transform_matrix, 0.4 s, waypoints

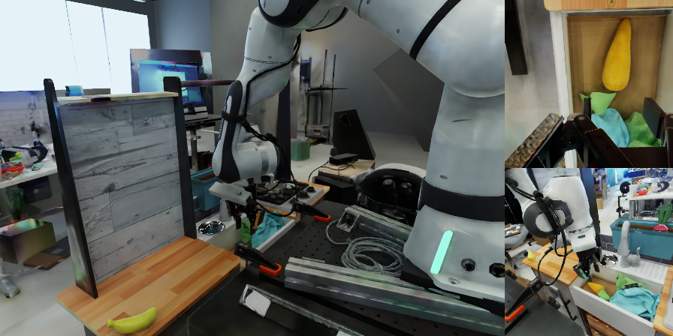R 543 -130 35, 3 -5 -100, 100 1 3, 51. Camera 4 569 509, 57 -77 -29, -81 -59 0
matrix: -0.004 1.000 0.029 0.543 0.999 0.006 -0.049 -0.130 -0.049 0.029 -0.998 0.035; gripper: 0.051

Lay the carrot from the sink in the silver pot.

matrix: 0.094 0.996 0.003 0.553 0.996 -0.094 -0.005 -0.118 -0.005 0.003 -1.000 0.014; gripper: 0.052
